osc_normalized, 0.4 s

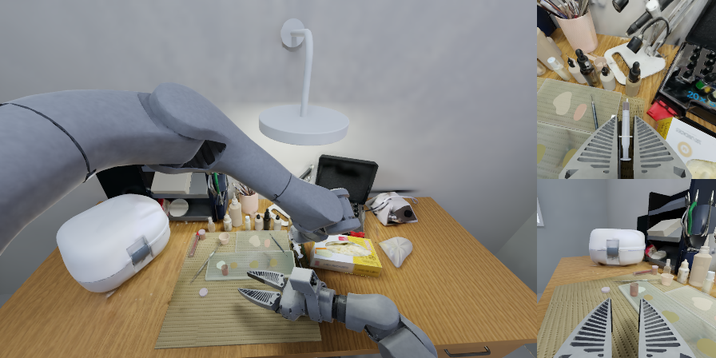R 235 78 48, 38 90 -24, 92 -39 0, 46. L 399 -78 56, 53 12 -84, 24 -97 1, 24. Base. Camera -113 26 637, 83 -1 -56, 0 -100 1

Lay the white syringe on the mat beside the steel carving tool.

[0.000, 0.000, 0.000, 0.000, 0.000, 0.000, 0.23, 0.091, 0.015, -0.163, 0.000, 0.000, 0.000, 0.61, 0.000, 0.000, 0.000]
